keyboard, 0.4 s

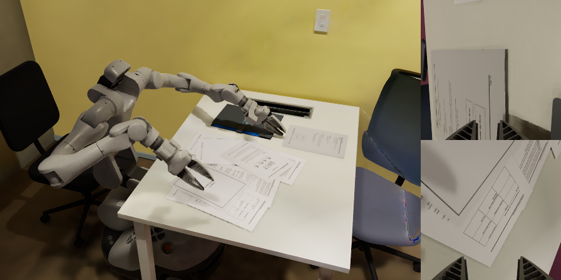R -17 1022 1205, 72 69 -8, 69 -70 17, 46. L 365 1140 1740, 80 52 -28, -48 85 21, 17. Camera 1175, 0 56 83, 100 0 0

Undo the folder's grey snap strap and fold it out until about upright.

L> a10 r21 w3
